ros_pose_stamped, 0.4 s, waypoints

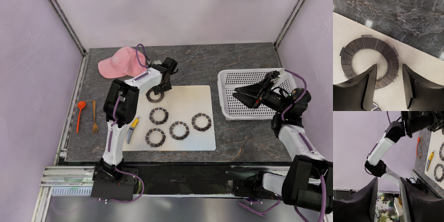R 298 -173 283, 49 87 4, 8 0 -100, 35. L 446 157 21, 41 26 -88, 49 -87 -3, 40. Camera -133 5 945, 44 10 -89, 11 -99 -6
right_pose: {position: {x: 0.2979, y: -0.1728, z: 0.2830}, orientation: {x: -0.675, y: 0.153, z: -0.207, w: 0.691}}
right_gripper: {position: 0.0349}
left_pose: {position: {x: 0.4455, y: 0.1568, z: 0.0207}, orientation: {x: -0.938, y: -0.241, z: -0.236, w: 0.079}}
left_gripper: {position: 0.0397}

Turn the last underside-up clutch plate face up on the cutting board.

right_pose: {position: {x: 0.2981, y: -0.1729, z: 0.2830}, orientation: {x: -0.676, y: 0.153, z: -0.207, w: 0.691}}
right_gripper: {position: 0.0360}
left_pose: {position: {x: 0.4498, y: 0.1542, z: 0.0197}, orientation: {x: -0.936, y: -0.247, z: -0.242, w: 0.071}}
left_gripper: {position: 0.0398}
